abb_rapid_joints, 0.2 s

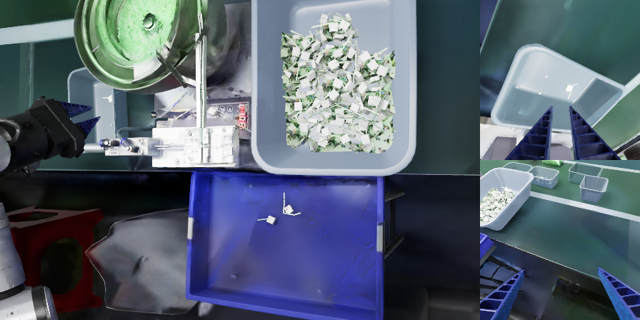R joints 55 -46 -43 -126 -110 47 -146, 231 -410 199, 73 32 -60, 39 -92 -2, 103. L joints -15 47 16 -83 50 82 -26, 404 480 73, 31 0 -95, 76 60 25, 25. Camera 301 -201 856, 2 41 -91, 1 -91 -41
T_ROB_R: MoveAbsJ [54.9,-45.8,-42.6,-126.2,-110.3,47.0,-146.1], vmax, fine, tool0;
T_ROB_R: g_MoveTo 103.4;
T_ROB_L: MoveAbsJ [-15.1,47.2,15.6,-82.5,49.6,82.1,-26.3], vmax, fine, tool0;
T_ROB_L: g_MoveTo 24.6;

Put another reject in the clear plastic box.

T_ROB_L: MoveAbsJ [-6.8,50.2,15.0,-95.7,55.3,84.1,-38.1], vmax, fine, tool0;
T_ROB_L: g_MoveTo 25.5;
